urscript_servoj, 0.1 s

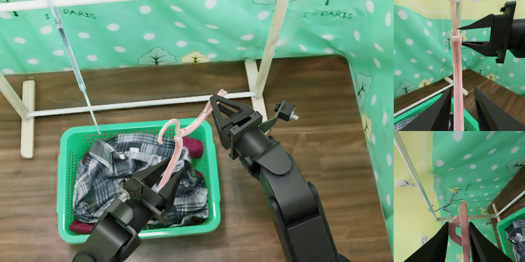R joints -9 -3 14 -110 -88 -35 15, 478 -32 345, 87 48 -10, -9 -5 -99, 27. L joints -4 -7 -3 103 20 -40 -15, 386 61 290, 69 -72 1, -72 -69 8, 30. Camera 89 59 1156, 39 -5 -92, -14 -99 0
servoj([-0.1542, -0.0440, 0.2526, -1.9270, -1.5327, -0.6133, 0.2608]) # right
rq_move(186) # right
servoj([-0.0758, -0.1185, -0.0520, 1.7981, 0.3530, -0.7004, -0.2537]) # left
rq_move(178) # left

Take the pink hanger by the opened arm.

servoj([-0.1496, -0.0438, 0.2572, -1.9316, -1.5271, -0.5969, 0.2554]) # right
rq_move(255) # right
servoj([-0.0671, -0.1215, -0.0532, 1.7902, 0.3565, -0.6974, -0.2547]) # left
rq_move(255) # left
